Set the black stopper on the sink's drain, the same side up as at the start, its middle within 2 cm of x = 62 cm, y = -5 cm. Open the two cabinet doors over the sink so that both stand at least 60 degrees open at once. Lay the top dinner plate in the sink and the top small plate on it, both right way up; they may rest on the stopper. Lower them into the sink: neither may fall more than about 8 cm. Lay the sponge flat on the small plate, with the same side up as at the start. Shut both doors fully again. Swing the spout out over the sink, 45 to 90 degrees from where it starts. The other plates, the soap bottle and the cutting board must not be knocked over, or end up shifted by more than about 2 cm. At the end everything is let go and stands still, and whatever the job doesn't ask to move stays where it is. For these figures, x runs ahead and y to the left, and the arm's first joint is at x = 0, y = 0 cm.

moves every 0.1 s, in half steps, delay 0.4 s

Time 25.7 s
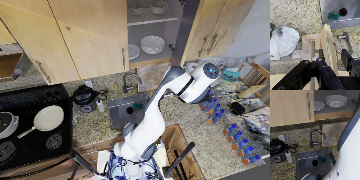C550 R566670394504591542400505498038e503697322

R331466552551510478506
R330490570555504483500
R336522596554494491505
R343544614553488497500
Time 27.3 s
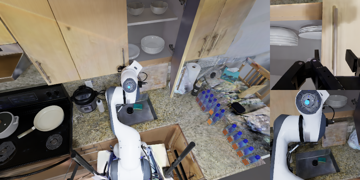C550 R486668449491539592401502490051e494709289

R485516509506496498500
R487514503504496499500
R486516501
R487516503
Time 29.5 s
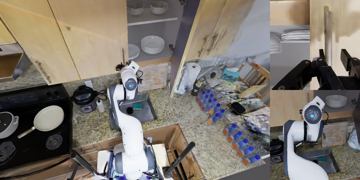C550 R479680466485534593401500484033e498704298

R500484510501500502486
R500484487501500502489
R503484468501498502489
R504484426501498502489
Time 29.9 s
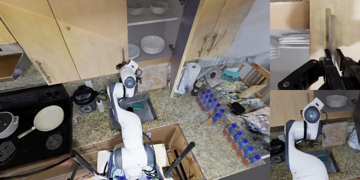C550 R479682471485534593401500484012e497702302

R505484385500496500490
R499484344
R492482319503494500490
R478482307504494499490
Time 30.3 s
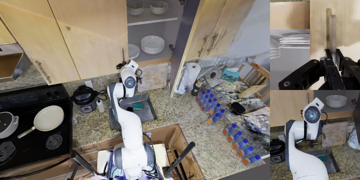C550 R479682470485534593401500484012e497703299

R467484306504494499490
R452484313504496499490
R441484318506496501490
R430484330506498501490
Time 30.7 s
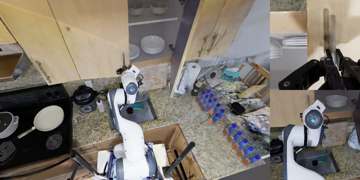C550 R479682447482536592402500481012e500714284

R418484338505498504490
R409486348
R399486356505498504490
R392486366505498504490
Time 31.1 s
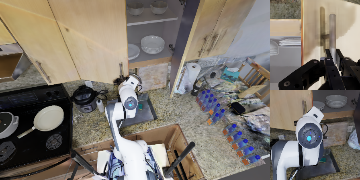C550 R473681425480536591402501478012e500727271

R385488374504496505490
R382488389501496504490
R383488401500496503490
R403488426
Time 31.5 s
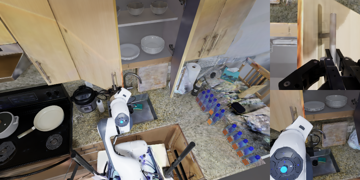C550 R461681403479535591403502477012e500741262

R421490447498498504490
R454490473e506488505
R477490490e510484507
R492490499
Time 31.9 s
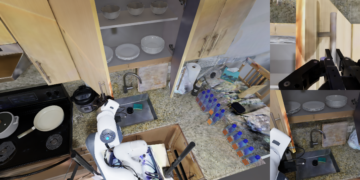C550 R444681387477533591403502475012e498749258

R497490502
R500490503
R501490504
R501490504
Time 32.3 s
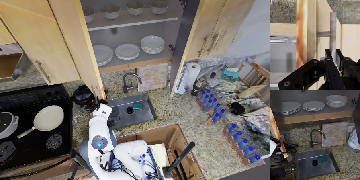C550 R439680383475533591404502473012e498750258

R501490504
R502490506
R502490506
R502490506
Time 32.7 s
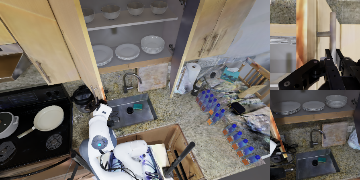C550 R438680383475533591404501473012e499750258

R502490506
R502490506
R502490506
R502494503503500500517
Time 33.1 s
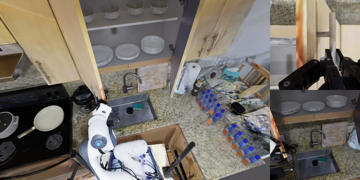C550 R438681383475535590403500474012e500749258

R501500502504498499517
R501500502504498499517
R501506502503498498508
R509504483
R516498465e526518498
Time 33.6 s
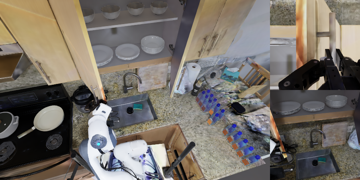C550 R438680383475534591404500474020e500748258

R526494452500500497500e530522497
R536500445497502500500
R552512437486510505500
R567522433475518510500
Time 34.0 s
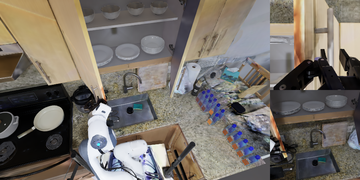C550 R438678382475533591404500473029e501748259

R577538436462524516500e498508497
R580546443453526521500e493496500
R587560469453518524500
R588568493454510523500
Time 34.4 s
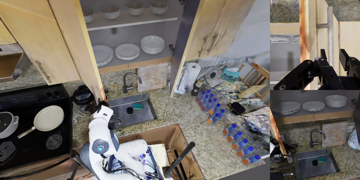C550 R443676374475537590403496475029e504748259

R590576532461496522500
R588582556467484523500
R573578588474478525505
R557574607477472525505
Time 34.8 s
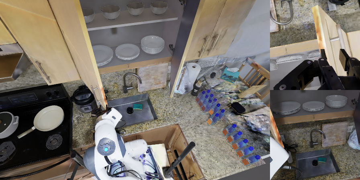C550 R458682369478555581403478489029e507747260

R531552635479478529505
R511532655479484531500
R488508668476494531500
R476492675473502531500
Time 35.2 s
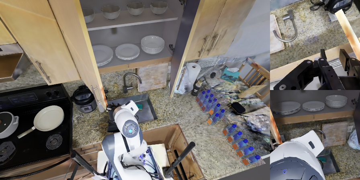C550 R472689380468562572407465489034e513743264

R463472675470510533500
R456456673467516533500
R449446670466520534500
R446440670466522534500
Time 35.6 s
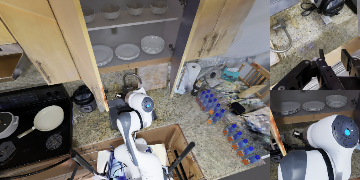C550 R474692405455563563415448491035e518730274

R442434668466524534500
R441432666466524534500
R436430663467524533500
R434432657468524530500
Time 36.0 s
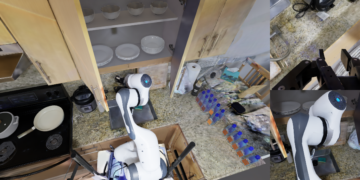C550 R467687435451567556426434513035e511708297

R435440636470520526500
R438446616474516522500
R451456581482510516500
R462464552490504513500
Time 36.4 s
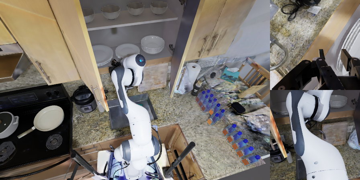C550 R459681459449568553438428532035e503698319

R481468517495500509500
R495470494496498508500
R506470478498498507500
R508472471499498508500
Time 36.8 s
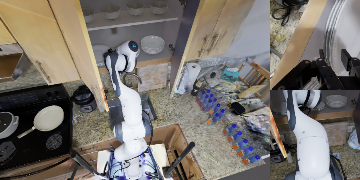C550 R449678477449570550447428545035e495695339

R508476468499496508500
R508480468499496508500
R509484473499496506500
R507490477
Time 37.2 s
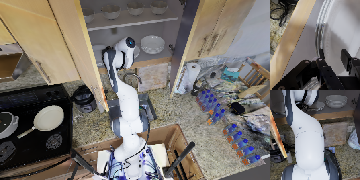C550 R448677480449570550447428546035e492695345

R503496485
R500502493
R499508498
R498510501
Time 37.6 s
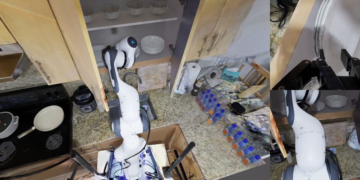C550 R449674477446569549449427546035e493695344

R498508501
hold
hold
R498496501
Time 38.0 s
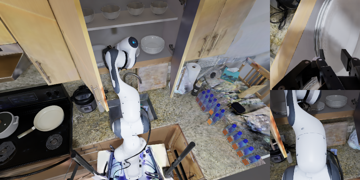C550 R449674476446569549449427546035e494695343

R498496501
R498496504
R498498504
R498498504
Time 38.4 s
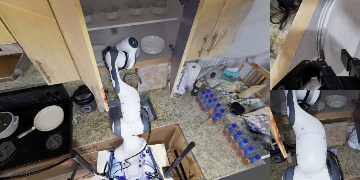C550 R449674476446569548449427546035e494695343

hold
hold
hold
hold
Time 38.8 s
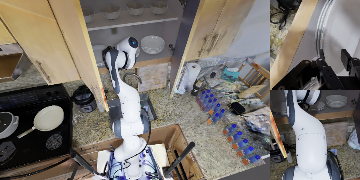C550 R449674476446568549449427545035e494695343

R496516505504500505500
R490532510506500508500
R486548511509500511500
R483556508509498511500
R484546502506498508500
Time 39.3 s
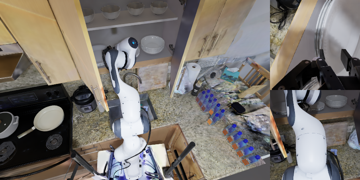C550 R448674477446568549449426545035e494695342

R485534497504498505500
R490518493
R493506490
R497500492501498502466
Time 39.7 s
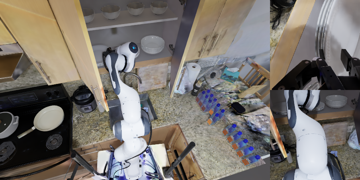C550 R446681481443563552453422542035e495695339

R498498494501498502466
R499498496501500502468
R499498496500500500477
R499500498500500500487
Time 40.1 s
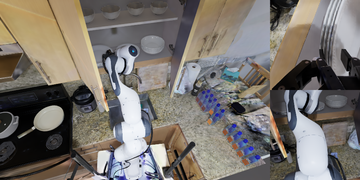C550 R445683480442562553454422541033e496695337

R499498498500500500493
R499498498498500501493
R499500498498500501493
R500486497505500506493
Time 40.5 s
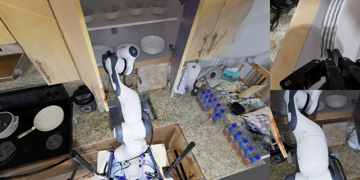C550 R445683480442562553454421541008e496695336

R504474495510500513493
R510466490515500519493
R521462484519500521494
R532466476519500521494
R540470470519500521495
R542482465516500518495
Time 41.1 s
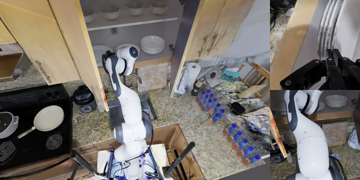C550 R444681480439557555457418538006e497695334

R539490465514500515496
R525490473510500510496
R513488480508500507496
R504484489506500505522
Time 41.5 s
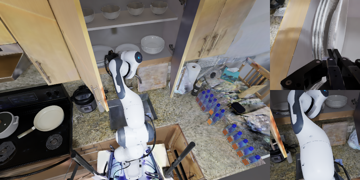C550 R449678477434547559465412531005e500696328

R500484497505500504522
R500486500506500505520
R501496502506500505511
R501504502
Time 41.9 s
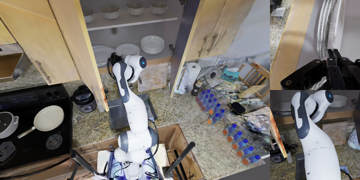C550 R452678473433543560468410529006e503696323

R501508502
R495514509
R488520517
R481524522503500500500
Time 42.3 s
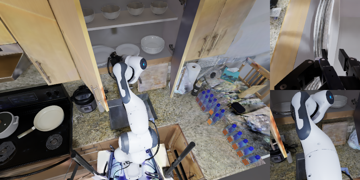C550 R452677473431539561471408527027e504697322

R480528526
R486520521
R491514517
R497506512502500499474
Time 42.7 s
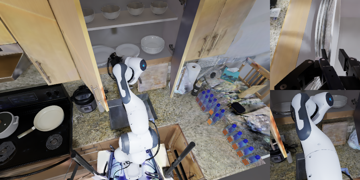C550 R450678474431538561472408526027e504697322

R499502511502500499474
R499500511502500499477
R500502510502500499486
R500504510502500499495
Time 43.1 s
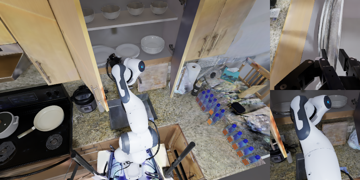C550 R448681475431538561472407526024e504697323

R503502510500500500495
R505484506500500500495
R510468503
R512454499
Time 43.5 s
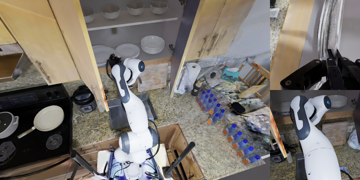C550 R448681475431537562472407525006e504697323

R515440493
R515442493
R512446493
R510450493
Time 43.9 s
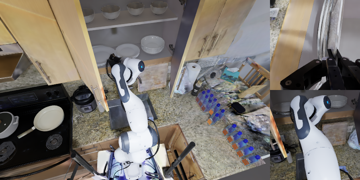C550 R448681476430538561472407525006e504697324

R507454492
R505456494
R507456492
R505462494
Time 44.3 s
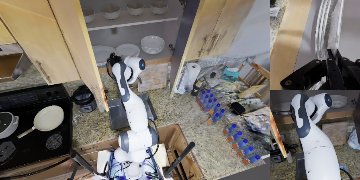C550 R449679476430538561471408525006e503696324

R504474495
R502488499
hold
R500506503
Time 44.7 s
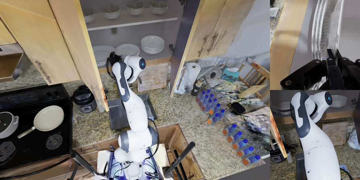C550 R449675475430538561472407525006e503696325

R498506501
hold
hold
hold
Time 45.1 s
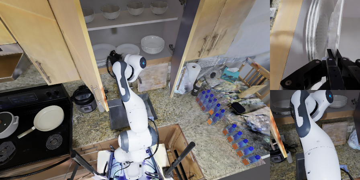C550 R450673475430537561472407525006e503696325

hold
R515496481
R532494463
R556488429501502502495
R575484397499502506495
R585484364500502510495
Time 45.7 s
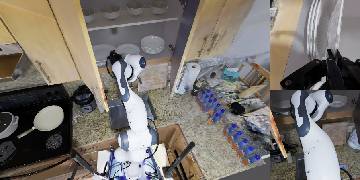C550 R450674476431538562472407525006e503696324

R586486340500500513495
R584494327503500513495
R581504324503500513495
R582522328502502509495
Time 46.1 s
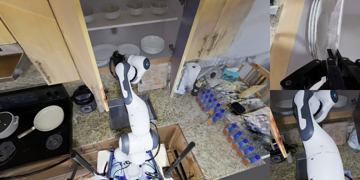C550 R460670467432537563474407525006e506699316

R583538335502504506495
R583564355503504498495
R582582374504504492495
R580614403505504481495
